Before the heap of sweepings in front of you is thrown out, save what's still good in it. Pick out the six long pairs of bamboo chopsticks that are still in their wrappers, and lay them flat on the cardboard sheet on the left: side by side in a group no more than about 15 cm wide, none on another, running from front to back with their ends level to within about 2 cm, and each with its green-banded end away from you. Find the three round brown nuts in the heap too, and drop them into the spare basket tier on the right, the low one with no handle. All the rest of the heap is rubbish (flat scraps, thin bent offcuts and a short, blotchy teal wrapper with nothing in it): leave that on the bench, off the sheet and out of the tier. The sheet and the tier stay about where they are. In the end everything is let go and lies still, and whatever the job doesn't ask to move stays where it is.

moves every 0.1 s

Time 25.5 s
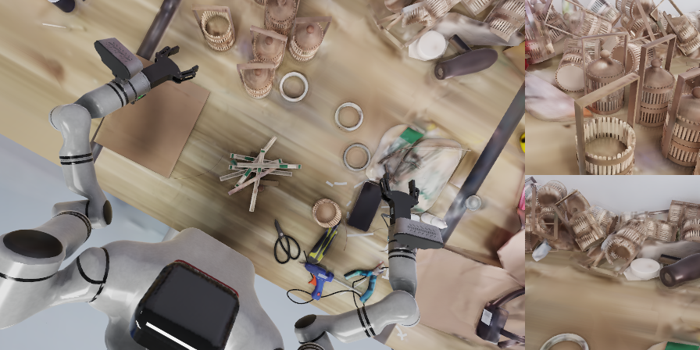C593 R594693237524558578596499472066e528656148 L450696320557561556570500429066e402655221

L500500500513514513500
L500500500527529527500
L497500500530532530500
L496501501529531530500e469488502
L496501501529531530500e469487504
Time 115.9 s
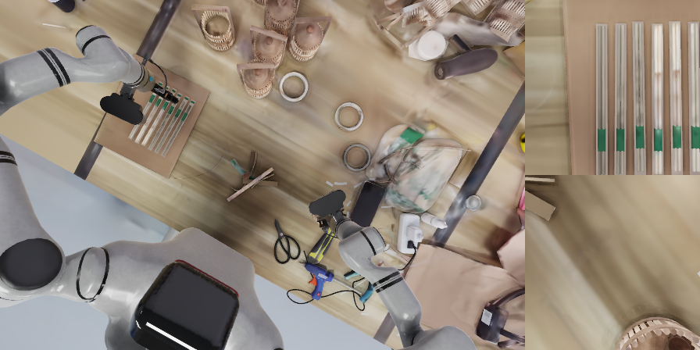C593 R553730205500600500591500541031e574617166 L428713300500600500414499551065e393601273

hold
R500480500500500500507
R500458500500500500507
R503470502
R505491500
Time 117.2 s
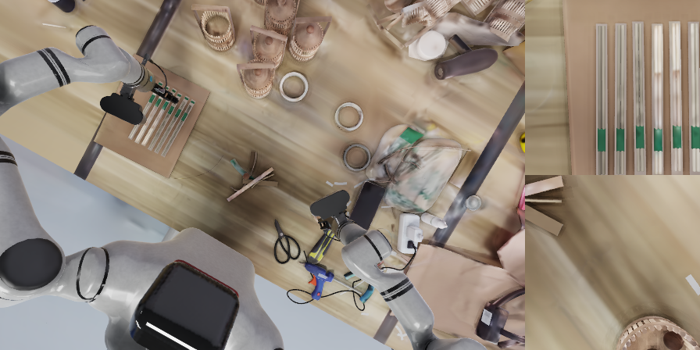C593 R551720207500600500593500538037e576612168 L428713300500600500414499551065e393601273

R473501523501504502500e492510523
R464501528502506503500e488512529
R456501531502507503500e484513534
R451501530501507502500e478513539
R445499528500506502500e473513541
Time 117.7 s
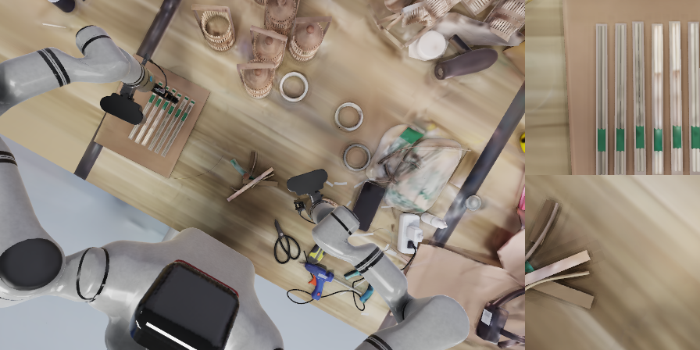C593 R531721221496600502597503524037e568618183 L428713300500600500414499551065e393601273

R442498524500506502500e469512541
R441498519500507501500e466510539
R442498513499506500500e462508536
R444498507499505500500e461507532
R448498502499505499500e461505527
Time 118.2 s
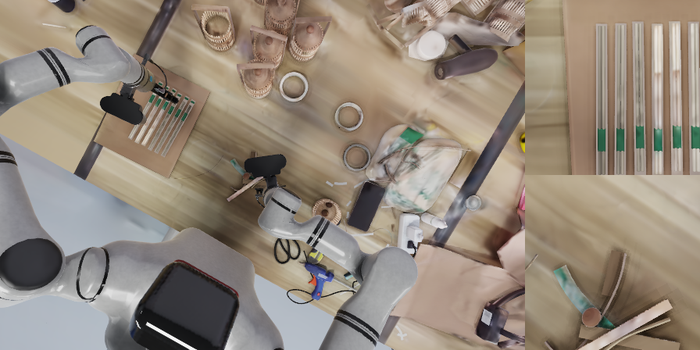C593 R503719228496600501600504508037e551622201 L428713300500600500414499551065e393601273

R455499497499504498500e463504522
R461499495500503498500e467503517
R470499494500502498500e472502512
R478500495500501499500e479502508
R488500497500501499500e487501505
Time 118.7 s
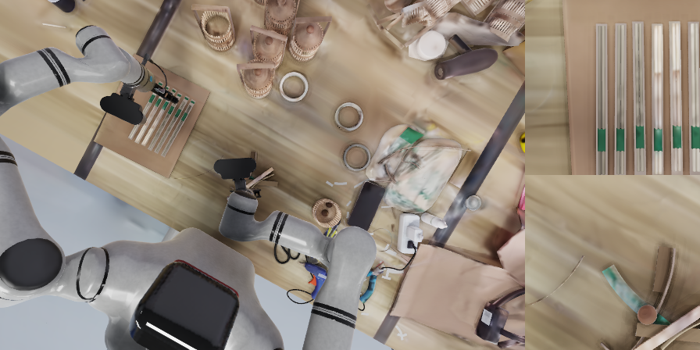C593 R487719226499600501600501502037e537623208 L428713300500600500414499551065e393601273

R496500499e494501502
hold
hold
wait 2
R499510511
R499519521
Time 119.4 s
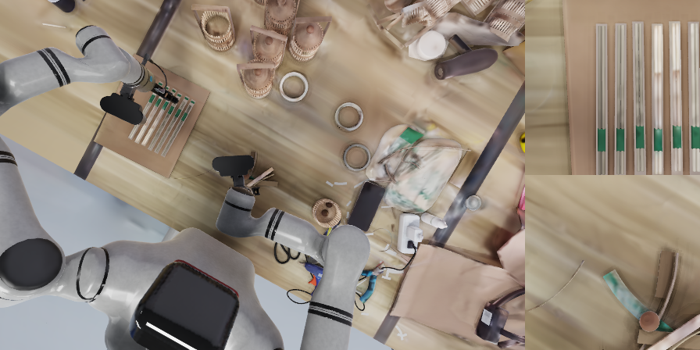C593 R487722229500600501600500502037e534624209 L428713300500600500414499551065e393601273

R498523521
R496525518
R496528512e481505502
R496531507e480507500
R496523504
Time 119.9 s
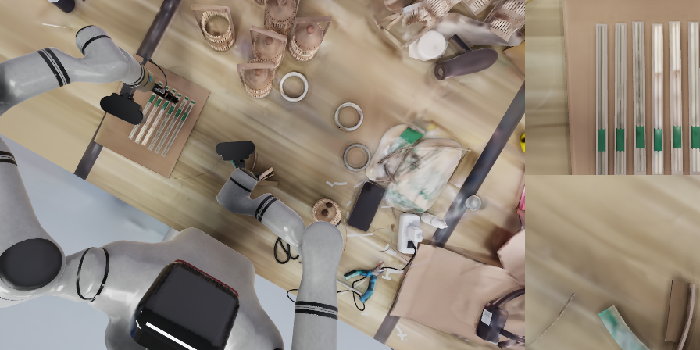C593 R487736237500600501600500502037e526628209 L428713300500600500414499551065e393601273

R497516499
R498509498
R499505499
R499502499500500500474
R499501499499500500474
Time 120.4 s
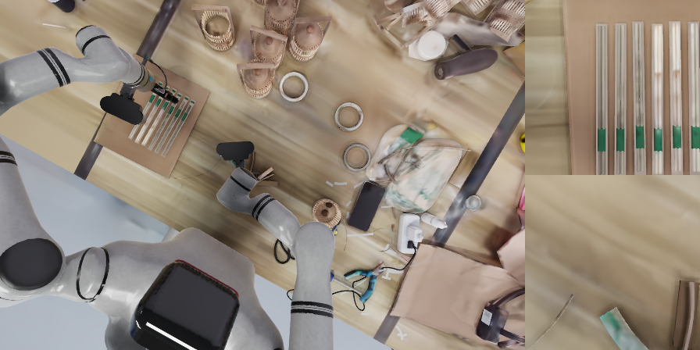C593 R487739237500600501600500502024e524630208 L428713300500600500414499551065e393601273

R499500499499500500484
R499500499500500500491
R499500500500500500491
R501500500500500500491
R500491500
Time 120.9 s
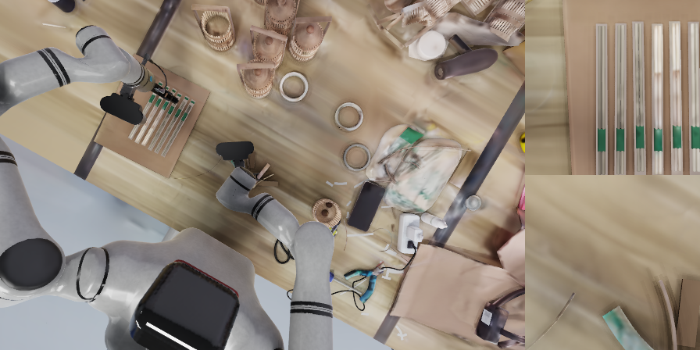C593 R486739236500600500600500502021e524629208 L428713300500600500414499551065e393601273

R500482500
R501466502
R502454502
R503470503e511477510
R505491503e504488505
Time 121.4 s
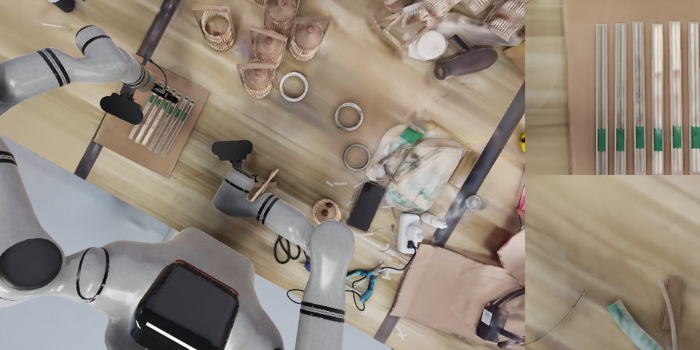C593 R486724236499600500600501501021e529621212 L428713300500600500414499551065e393601273

R502499501
hold
hold
hold
hold
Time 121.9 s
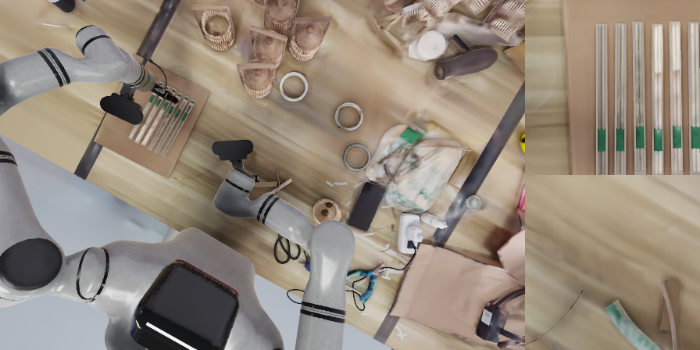C593 R486724237500600500600500501021e529621212 L428713300500600500414499551065e393601273

R492505497501500501490
R484511494502500502490
R483517493
R486520494501499502490
R493522497502500502490
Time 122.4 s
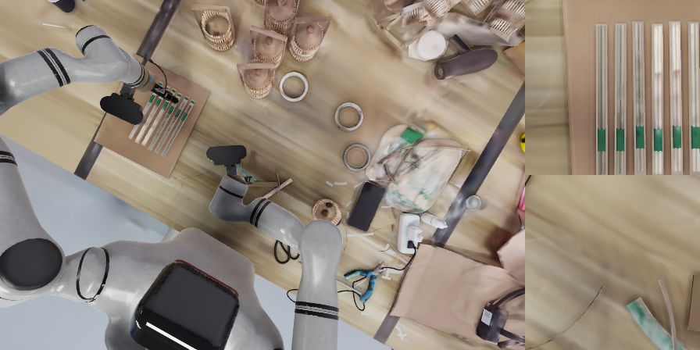C593 R480731235497600503600503502021e526625211 L428713300500600500414499551065e393601273

R496523498502500502490
R499519499
R499515498
R499509499
R499504499
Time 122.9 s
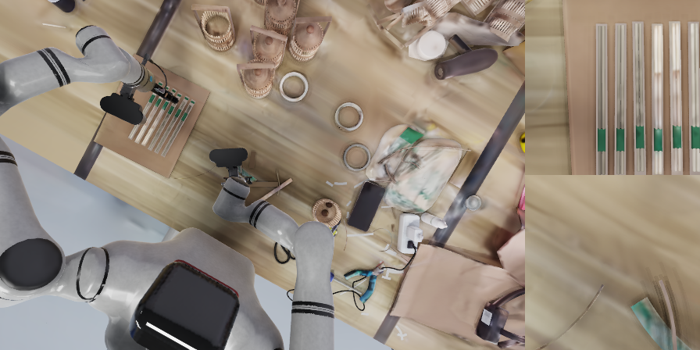C593 R480739235496600505600504502021e524629208 L428713300500600500414499551065e393601273

R499502499500500500514
R501501499500500500511
R501501500500500500507
hold
hold
